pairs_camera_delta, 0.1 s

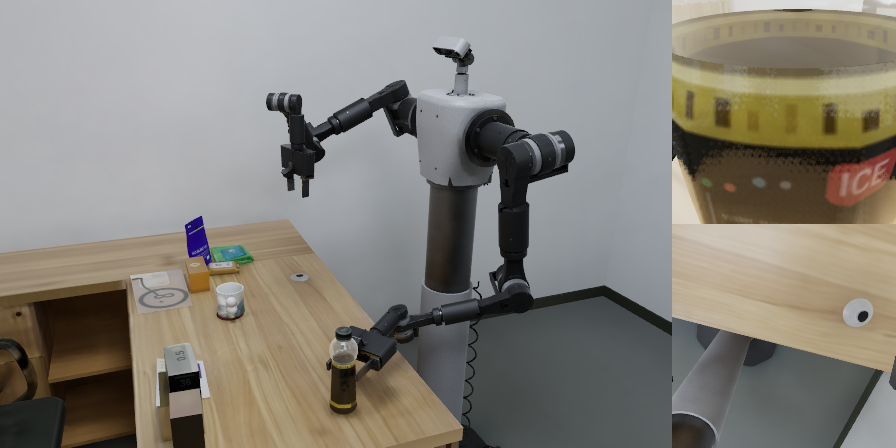R -124 -111 1959, 0 94 35, -59 -28 76, 80. L 22 370 1520, -56 41 -72, -83 -19 53, 80. Camera 983, 0 -94 -34

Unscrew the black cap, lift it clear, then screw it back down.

R: position x=+0 y=+0 z=+0 | L: position x=+0 y=+0 z=+0 rotation rx=+0.1 ry=+0.0 rz=+0.1
